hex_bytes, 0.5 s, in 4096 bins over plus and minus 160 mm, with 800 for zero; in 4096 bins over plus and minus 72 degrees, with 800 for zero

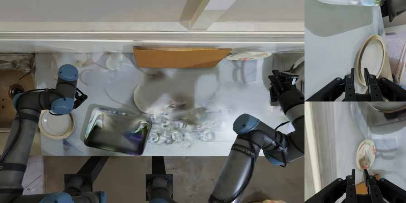R 476 706 34, 0 73 68, 0 68 -73, 24. L -468 956 -117, -41 73 -55, -44 -68 -58, 27. Camera 1007, 0 100 -10, 100 0 0

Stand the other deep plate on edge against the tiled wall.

800800800800800800BAE81B7FB9007FE802803FFE
